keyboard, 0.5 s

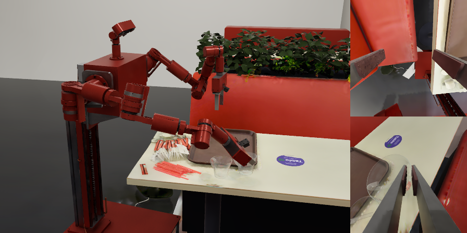R 300 716 1451, 65 66 38, 34 19 -92, 8. L 242 711 2131, 2 100 -3, -35 -2 -94, 94. Camera 818, 0 34 94, 100 0 0

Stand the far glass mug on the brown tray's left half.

R> d3 f2 w18 q1 j1 x8
